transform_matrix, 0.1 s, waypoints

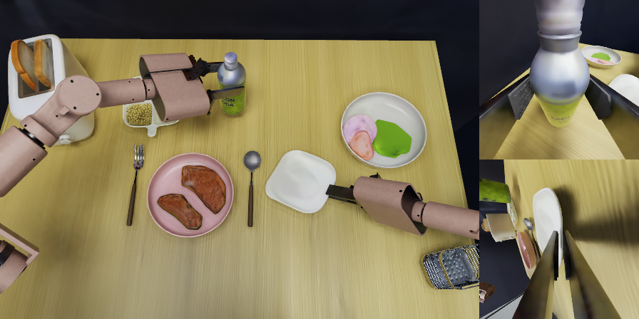R 474 -181 37, 36 67 -65, -27 -59 -76, 5. L 698 58 149, 42 -81 -42, -89 -46 0, 62. Camera 261 -3 802, 35 5 -94, 4 -100 -4
right matrix: 0.894 -0.272 0.357 0.474 -0.448 -0.586 0.675 -0.181 0.026 -0.763 -0.646 0.037; gripper: 0.005
left matrix: 0.189 -0.890 0.416 0.698 -0.373 -0.457 -0.808 0.058 0.909 -0.003 -0.418 0.149; gripper: 0.062

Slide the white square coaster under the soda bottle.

right matrix: 0.982 -0.119 0.147 0.441 -0.189 -0.638 0.747 -0.192 0.005 -0.761 -0.649 0.037; gripper: 0.000
left matrix: 0.185 -0.890 0.417 0.699 -0.375 -0.456 -0.807 0.058 0.908 -0.007 -0.418 0.149; gripper: 0.051
